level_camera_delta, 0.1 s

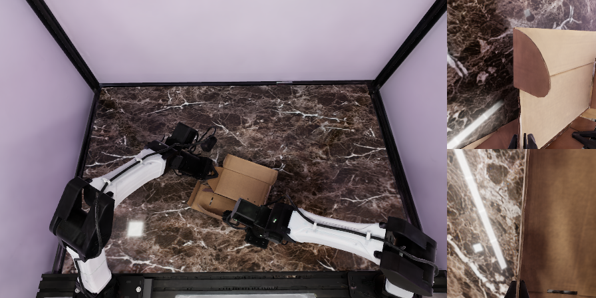R 84 874 123, -18 98 6, 34 1 94, 3. L -36 833 293, 65 76 -3, 71 -62 -35, 2. Camera 908, -1 91 42, 100 1 0

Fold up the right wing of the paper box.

R500500500500500500499 L500495501512501497498
